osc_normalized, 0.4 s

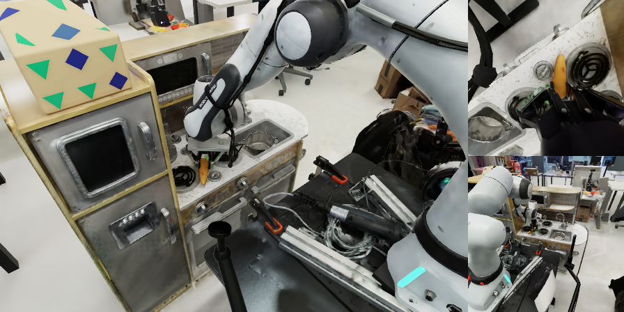R 684 106 95, 4 9 -99, 50 86 10, 29. Camera 2 465 798, 61 -44 -65, -59 -81 0

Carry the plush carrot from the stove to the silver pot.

[0.001, -0.047, 0.160, 0.003, 0.009, 0.000, 1.00]
